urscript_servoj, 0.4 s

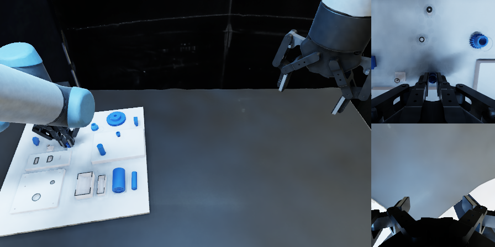R joints -205 -116 115 -90 -90 18, 337 -255 314, 0 1 -100, -67 -74 -1, 85. L joints -189 -72 122 -140 -90 -15, 498 304 32, 0 0 -100, 11 -99 0, 12. Camera 22 -30 597, 68 -2 -73, -5 -100 -1
servoj([-3.5705, -2.0173, 2.0101, -1.5633, -1.5656, 0.3067]) # right
rq_move(0) # right
servoj([-3.3063, -1.2587, 2.1370, -2.4510, -1.5711, -0.2693]) # left
rq_move(218) # left

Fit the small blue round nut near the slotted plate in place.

servoj([-3.2649, -1.3198, 2.1105, -2.3636, -1.5712, -0.2278]) # left
rq_move(255) # left
